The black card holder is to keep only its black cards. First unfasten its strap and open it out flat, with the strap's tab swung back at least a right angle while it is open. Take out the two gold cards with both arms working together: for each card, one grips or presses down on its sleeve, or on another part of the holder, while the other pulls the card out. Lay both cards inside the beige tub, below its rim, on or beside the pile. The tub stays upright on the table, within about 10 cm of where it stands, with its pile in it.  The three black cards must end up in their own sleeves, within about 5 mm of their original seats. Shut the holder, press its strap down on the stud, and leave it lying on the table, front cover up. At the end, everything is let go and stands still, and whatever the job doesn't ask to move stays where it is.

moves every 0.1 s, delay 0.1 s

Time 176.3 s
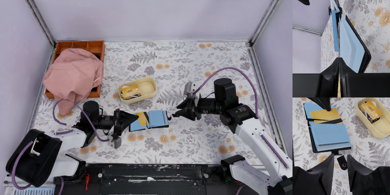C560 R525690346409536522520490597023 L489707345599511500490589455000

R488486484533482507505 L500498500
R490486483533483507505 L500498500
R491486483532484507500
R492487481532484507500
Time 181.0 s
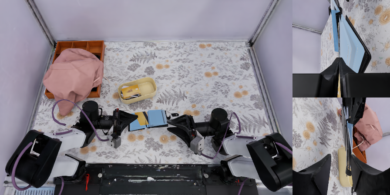C560 R518706334400505492492410544033 L488707346599512501490588454000

R490481497506494504500 L503497499
R490482496506494504500 L503497498
R490482496506494503500 L503497498
R491482497506494503500 L503496498
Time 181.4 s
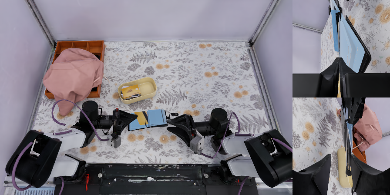C560 R517706334400505492492410544033 L488707346599512502490588454000

R491483497506494503500 L503497498
R491483497506494503500 L503497498
R491483497506494503500 L503497498
R492484497506495503500 L504497497
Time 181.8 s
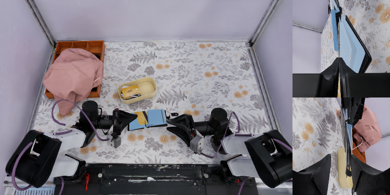C560 R517705334400504491492410543033 L487707346599512503491589455000

R493486497505495503500 L504497497
R493486497505495503500 L504497496501503499500
R493486497505495503500 L504497496501503499500
R493486497505495503500 L504497496501503499500
R493487497505495503500 L504498496501503499500
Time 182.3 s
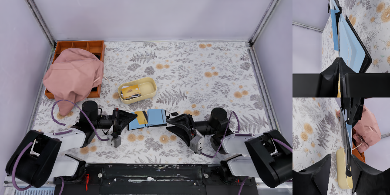C560 R517705334400504491492410543033 L487707347599511503491589455000

R493487497505495503500 L504498496
R493487497505495503500 L504498496
R493488497505495502500 L504498496501503499500
R493488497505495502500 L504498495500503499500
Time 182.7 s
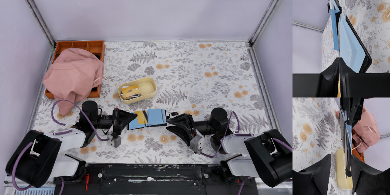C560 R517705334400504491493410542033 L487707347599511503491589455000

R493488497504495502500 L504499495
R493489496504495502500 L504499495500503499500
R493489496504495502500 L504499495500503499500
R494489497504495502500 L504499495500503499500
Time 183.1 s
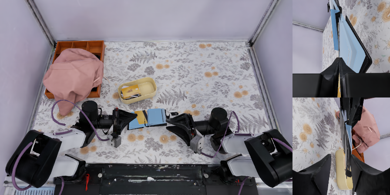C560 R517705334400504491493410542033 L487707347599511503491589456000

R494489497505496502500 L504498495500503499500
R494489497505496502500 L504499495500503499500
R494489497504496502500 L504499495500503499500
R494489497504496502500 L504499495500503499500
R494489497504496502500 L504499495500503499500
R494489497504496502500 L504499495500503499500
R495486498504496502500 L504499495500503499500
R497484500504496502500 L504499495500503500500
R497481502504496502500 L504499495500503500500
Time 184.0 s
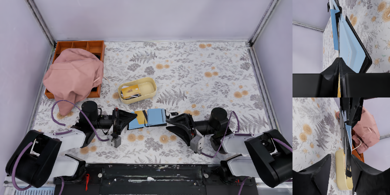C560 R517704334401504490493410542033 L487707347599511504492590456000

R496480504504496502500 L504500495499503500500
R497483505504498502500 L503500496499503500500
R499492504
R497498502 L498500504
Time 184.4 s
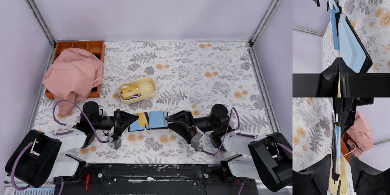C560 R516700335401502487493408538033 L489707344599511499490590457000

R494498502 L499500504
R492498503 L499500504
R490499505 L499500504
R493498508 L499499504
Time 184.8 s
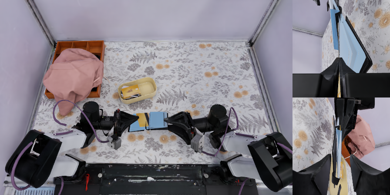C560 R514700332402502483491408538033 L489707344599511499490589456000

R496497509500504500500 L499499504
R498495510501504500500 L500499503
R498495509501504500500
R499495509501504500500
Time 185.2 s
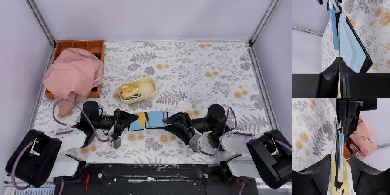C560 R513700333402503483491408539033 L489707345599511499490589455000

R499496508501504501500
R499496507501503501500
R499497505
R499499503
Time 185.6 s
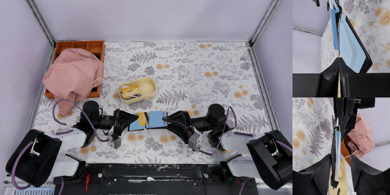C560 R513699334401502485492408538033 L489707345599511499490589455000

hold
hold
hold
hold
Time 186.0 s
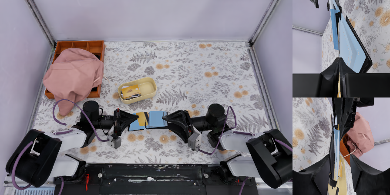C560 R513699335401502486493408538033 L489707345599511499490589455000

hold
hold
R501502498
R501505497
